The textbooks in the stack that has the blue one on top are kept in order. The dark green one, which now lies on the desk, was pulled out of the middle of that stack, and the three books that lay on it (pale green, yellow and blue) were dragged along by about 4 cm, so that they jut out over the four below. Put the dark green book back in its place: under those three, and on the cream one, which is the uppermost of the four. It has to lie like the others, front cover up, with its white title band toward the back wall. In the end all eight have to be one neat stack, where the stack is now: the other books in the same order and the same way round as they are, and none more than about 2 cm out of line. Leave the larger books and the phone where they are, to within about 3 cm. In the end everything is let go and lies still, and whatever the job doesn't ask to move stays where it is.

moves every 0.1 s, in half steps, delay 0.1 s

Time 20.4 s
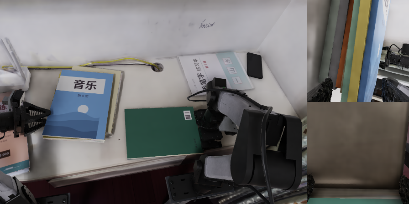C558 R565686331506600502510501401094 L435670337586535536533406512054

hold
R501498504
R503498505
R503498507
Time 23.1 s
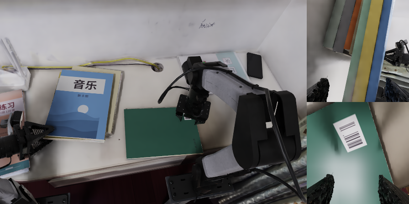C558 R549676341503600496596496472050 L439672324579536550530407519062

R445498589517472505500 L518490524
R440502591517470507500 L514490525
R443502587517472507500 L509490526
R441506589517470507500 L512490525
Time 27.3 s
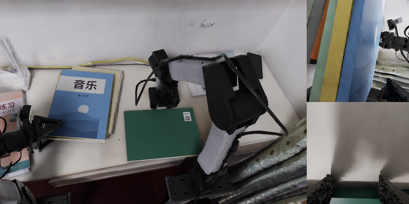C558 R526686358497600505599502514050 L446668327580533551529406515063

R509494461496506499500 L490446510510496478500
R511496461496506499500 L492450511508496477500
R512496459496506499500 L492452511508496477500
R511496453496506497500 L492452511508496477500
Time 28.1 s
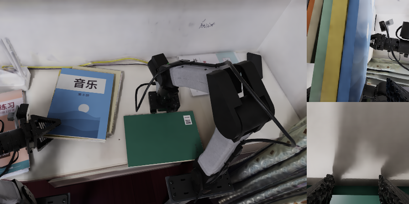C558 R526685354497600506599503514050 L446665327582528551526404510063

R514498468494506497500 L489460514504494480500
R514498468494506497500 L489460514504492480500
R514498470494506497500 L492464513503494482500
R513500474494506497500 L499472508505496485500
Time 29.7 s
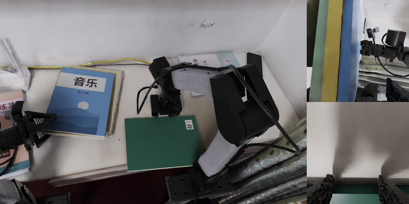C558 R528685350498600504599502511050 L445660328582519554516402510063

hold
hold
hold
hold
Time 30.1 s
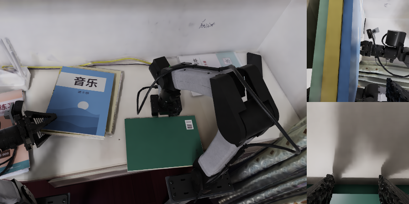C558 R528685350498600504599502511050 L444660329582519554516402510063

R497474516 L500500498502500502460
R496448532 L500500498502500502460
R493426546 L500500498502500502460
R489430524511488494500 L500500498500500500475
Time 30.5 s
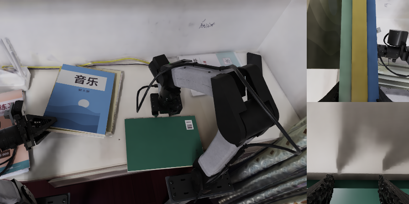C558 R527681351498600502599501511050 L444660329582519554517402510025

R496450489519478483500 L500500498500500500476
R502464456523470474500 L502500498500500500476
R501464449530464471500
R505464460534466470500
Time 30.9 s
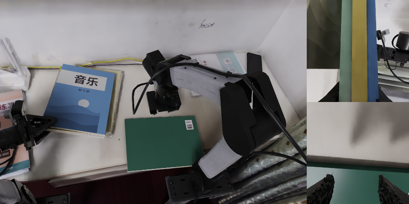C558 R525674347503600508597495523050 L444660329582520554517402509025

R509466465537468468500
R508466467538470469500
R508464467540472469500
R508464469542474471500
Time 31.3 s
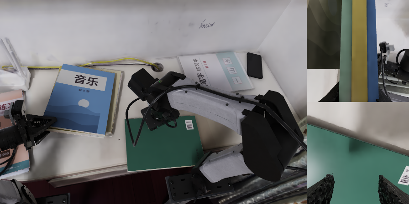C558 R524671336513597523587478544050 L444660329582520554518402509025

R508466469542476471500
R508474467542478471500
R509482465544478474500
R507486463543478476500
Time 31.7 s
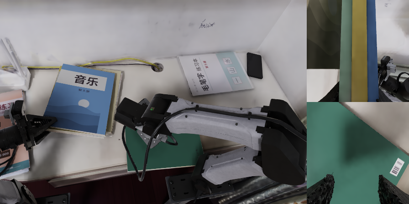C558 R523668327520590540571459557050 L444660329582520554518402509025

R505488464545480478500
R503488464545480478500
R503492464545480478500
R503492462545478478500
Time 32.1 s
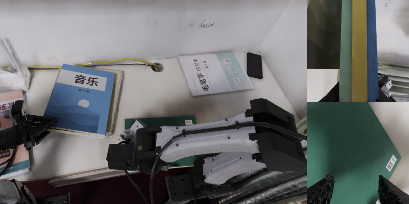C558 R522669317522579557552441562050 L444660329582520554518402509025

R501490462544478480500
R500490459542476481500
R496488457542474483500
R490484453539472485500
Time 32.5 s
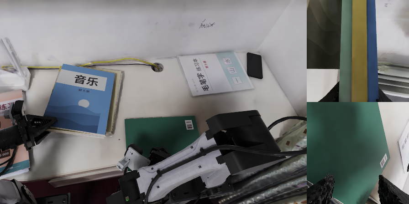C558 R523670307522565573530425559050 L444660329582520554518402509025

R485484450537472485500
R483494452537474487500
R486506455536474484500
R491532470535482488500
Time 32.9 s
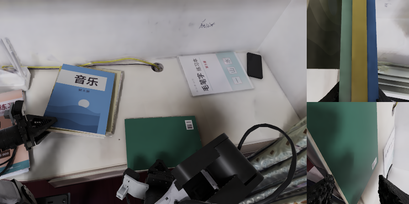C558 R522672298513550586510413549050 L444660329582520554518402509025

R493554480530488491500
R494562491525494497500
R489554496513496507500
R486540501504498513500
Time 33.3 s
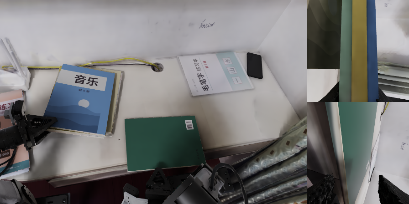C558 R523680296511533594495406533050 L444660329582520554518402509025

R485524514499498514500 L500488500
R487514526502498511500 L500476500
R490510543504498509500 L500456500
R492510551505496507500 L500438500
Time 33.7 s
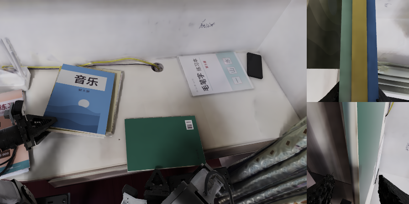C558 R522683297510535593499407535050 L444659328582520554518402510025

R489508539503494505500 L500442502
R484510530501492506500 L497436506
R481512527501490506500 L497432507507500493490
R483512527501492506500 L496428509509500494490
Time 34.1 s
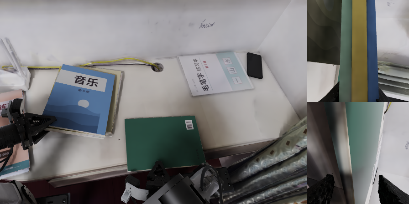C558 R523684304512534593499406534050 L445656327581524553520403514025

R483508525501492506500 L498430510511500494490
R482504519501492506500 L498430510515500495490
R483502515501492506500 L497430514518498493490
R483500513501492506500 L495428515520498493490
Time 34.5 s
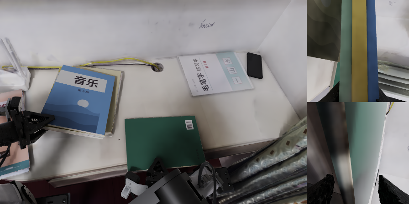C558 R523685307511534593500406534050 L445653327582527551521404518025

R484498511501494506500 L495426515520498492490
R484498511501494506500 L495424517522498492490
R484498511501494506500 L496422520524498492490
R486498510501494506500 L496426520526498493490
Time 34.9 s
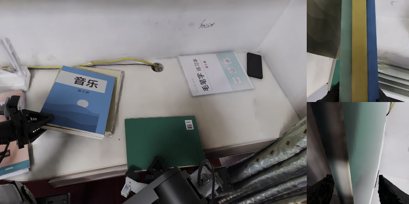C558 R523686308511534593499406535050 L445651326582530550522405521025

R484496507503494507500 L496430522526496491490
R485496505503494507500 L494432523529496489490
R485496505503494507500 L494434523529496489490
R485496505501494506500 L494434523529498489490
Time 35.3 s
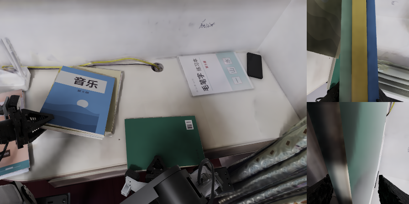C558 R523685309510534593499406534050 L445650326581530549522405522025

R487498504501496506500 L496434524529498489490
R491498502 L496438522530498489490
R496500501 L498444522530496489490
L499448518529496487490
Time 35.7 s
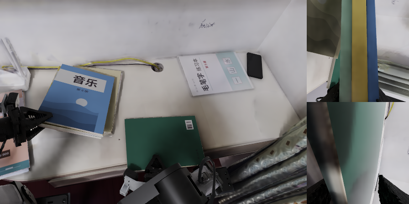C558 R521685309508534594501406534050 L444648326581532549524405521025

L501452518525494484490
L501454518522494482490
L501456516520494479490
L501458518518494479490
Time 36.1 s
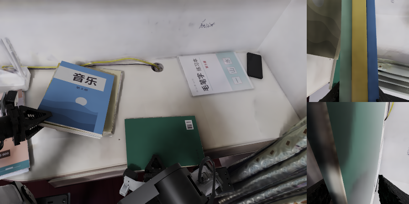C558 R521685309507534594501406534050 L444647326581532549527405517025

L501458518518494479490
L503458517517492477490
L501458516517492477490
L503458517517492477490
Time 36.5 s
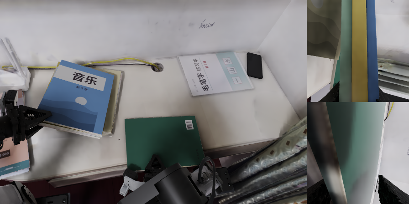C558 R521685309507534594501406534050 L444647326581532549528405516025

L503458515515492476490
L503458515515494476490
L504458513515494476490
L504458513515494476490
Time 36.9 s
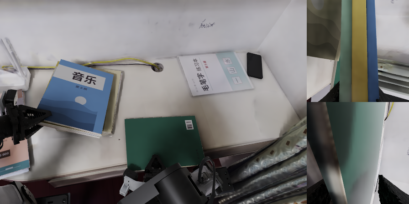C558 R521685309507534594501406534050 L443647327581532550528405516025

L506458513515494476490
L506458513515494476490
L506458513515494476490
L500500500500500500490
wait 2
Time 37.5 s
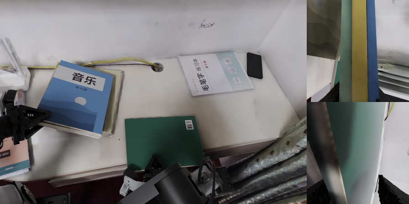C558 R521685309507534594501406534050 L443648327580534549529406517025

L503488505505498493490
L503488505503498493490
R500500500500500500460 L508458510506498491490
R500500500500500500460 L513430517508496487490
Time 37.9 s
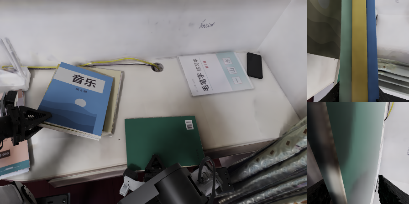C558 R521685309507534594501406534041 L443649326580536548531407518025

R500500500500500500469 L515418519509496485490
R497514495495504507480 L518398524512496478490
R499516494493504507481 L519382528515494472490
R499514494493504507481 L520382526516496470490
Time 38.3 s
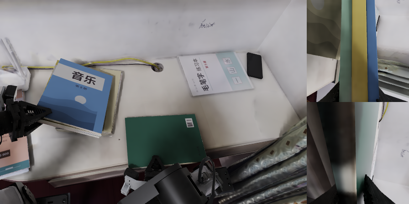C558 R521683310506530595497405530019 L444643327578540549534408520025

R499514494493504505490 L520370526517494473490
R499514494493504505490 L517360528517494473490
R499514494493504505490 L517360528519496475490
R498478500495504505490 L514342531522496482490
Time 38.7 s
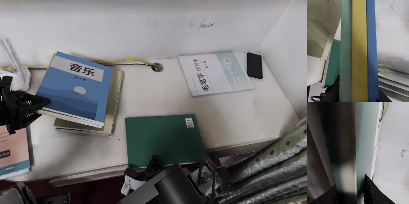C558 R521683310506530595497405530019 L446633329576540551531408525025

R499442504497504506490 L512328533521494486490
R499444504497504506490 L512356525521498488490
R501424518503502505482 L506354523522496494490
R500414533507502503485 L500356522516494499490
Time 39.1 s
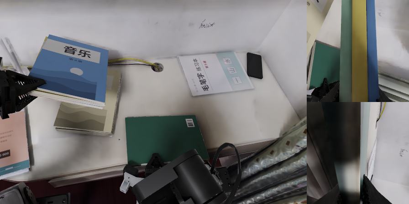C558 R521676311507533594498406533014 L446615332573539556527408528025

R498392557507502503486 L489348524511488506490
R494372576512498500487 L480346529512486510490
R493358590520492492487 L473360534512484514490
R491348594526484479490 L469380535507484516490
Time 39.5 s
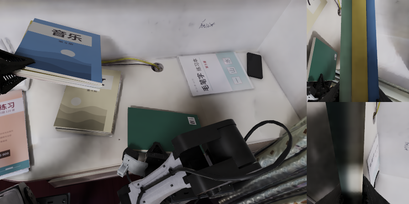C558 R520666317512541590514409540013 L444598333567544559528410534025

R489376569530476469490 L476420532508488512490
R486400544534470462490 L482452529510494510490
R483422527539468456490 L489474528515498507490
R484430521538472462490 L490474533519500508490
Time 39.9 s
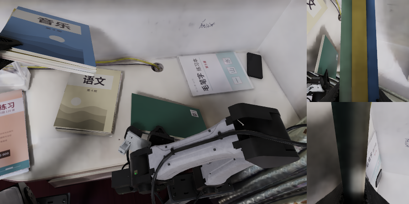C558 R521658325513546588519412543013 L442589332562550560528414542025

R486430522539474467490 L489466539527502509490
R486430522538474469490 L488460543533504510490
R488430522538476471490 L488458543535504511490
R490434519535478474490 L488458541535504511490
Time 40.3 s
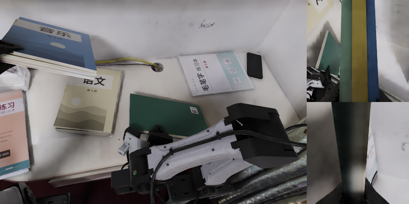C558 R520657326512543590513410541013 L442590332562552558527416547025

R495440517533482478490 L489460537535504511490
R499448516528484479490 L489464535533504508490
R501454514523488484490 L490468533529504508490
R500462510519490487490 L493472527526504505490
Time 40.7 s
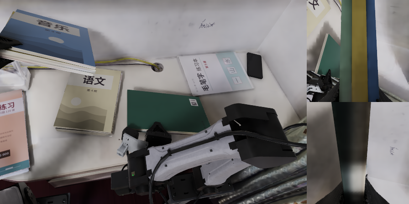C558 R519653327510536593507407536013 L442589334561551561529415543025

R500470508514492490490 L496474524522504504490
R499480506511494494490 L497476518520504504490
R499488504506496499490 L499478514518504501490
R500494502 L500480512516504501490
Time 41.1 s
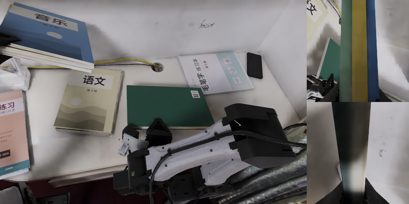C558 R519649328509529595500404529013 L441588335560550562530414540025

L500480512516504501490
L500480512516504501490
R502504498 L500480512516504501490
R502504498 L502480513516504501490
L502480513516504501490
R502504498 L502480513516504501490
R502504500 L500480512516504501490
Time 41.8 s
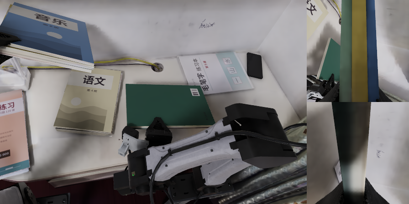C558 R519649328508528596500404528013 L441588335560550562530414540025

R502504500 L500480512516504501490
R502504500 L502480513516504501490
R502504500 L502480513516504501490
R502506500 L502480513516504501490
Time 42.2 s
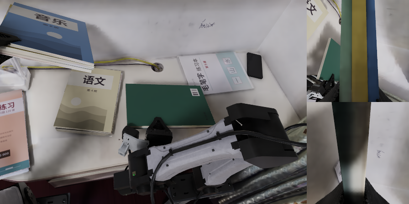C558 R519648328507528596501404528013 L441588335560550562530414540025

R503484519 L500480512516504501490
R503464539502498498490 L502480513514504501490
R503452551 L502482513514504501490
R494448554509494498490 L502482513514504501490
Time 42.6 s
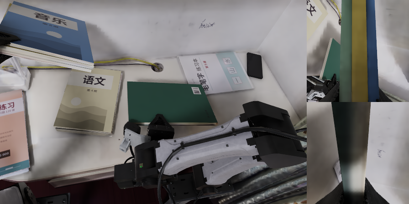C558 R521646331508531595503405531013 L441588335560550563531413540025

R481448549514490492490 L502482513514504501490
R473446548516490493490 L502482513514504501490
R470438551518490499490 L502482513514504501490
R469430555522492504490 L502482513514504501490
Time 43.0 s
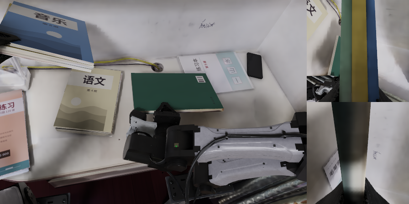C558 R523641338507531595496405531013 L441588335560550563531413540025

R469416565522492510490 L500482512514504501490
R464404573524490515490 L500482512514504501490
R459416555520496565490 L502482513514504501490
R453430534521502614490 L500482512514504501490
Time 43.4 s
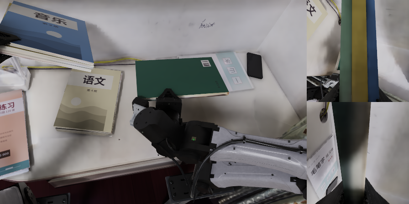C558 R526635346510525596489404526013 L441588335560550563531413540025

R450444515520508654490 L500482512514504501490
R455454510517514680490 L502482513514504501490
R460456509516518694490 L502482513514504501490
R462458509517520701490 L500482512514504501490
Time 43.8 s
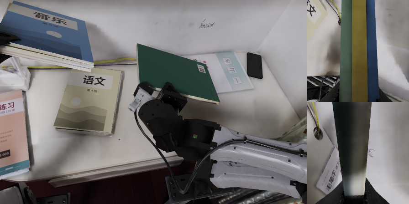C558 R524633348508524597535409519013 L441588335560550563531413539025

R462458509517520705490 L502482513514504501490
R462456509516522707490 L502484511512504500490
R462458509516522707490 L502484511512504500490
R462458509516522708490 L500484510512504500490
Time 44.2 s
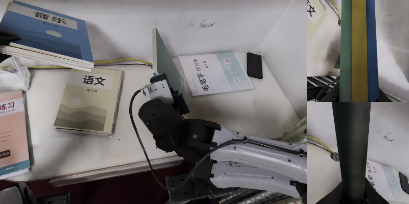C558 R524632349506523597594466503013 L441587335560550563531413539025

R462458509516522708490 L502484511512504500490
R462458509516522708490 L502484511512504500490
R462456509516522708490 L500484510512504500490
R464456509516522708490 L502484511512504500490
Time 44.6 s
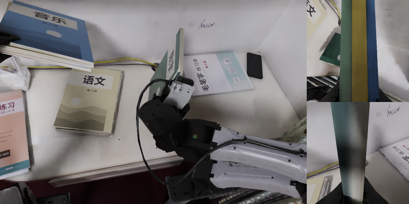C558 R524632349505521598594531489013 L441587335560550563531413539025

R464456509516522708490 L502484511512504500490
R464456509516522708490 L502484511512504500490
R444460516510498665490 L502484511512504500490
R425464522506474621490 L500484512512504500490
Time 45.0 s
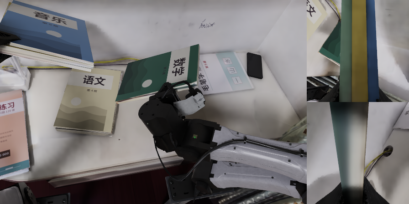C558 R524632349504519598539590480013 L441587335560550563531413539025

R407468529504452586490 L500484510512504500490
R396460531505440570490 L500484510512504500490
R385446529509432563490 L500484510512504500490
R375432527513426559490 L502484511512504500490
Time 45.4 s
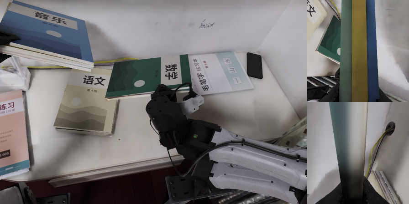C558 R520639352491528596528593476013 L441587335560550563531413539025

R369420526516422558490 L502484511512504500490
R385408519522436555490 L500484510512504500490
R381400514525434553490 L502484511512504500490
R397388509530446555490 L502484511512504500490
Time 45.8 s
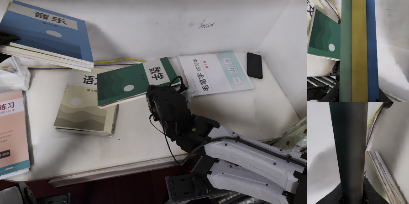C558 R512646355470537588529591471013 L441587335560550563531413539025

R412378512532458555490 L502484511512504500490
R425370508535468553490 L502484511513504498490
R433366510537474554490 L502484511513504498490
R439366513537478554490 L500484510512504500490
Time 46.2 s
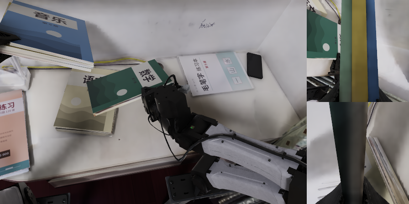C558 R508648354459540582530591471013 L441587335560550563531413539025

R441366513537480552490 L502484511512504500490
R425374520535466551490 L502484511512504500490
R412384526531452551490 L502484511512504500490
R401392530530440548490 L500484510512504500490
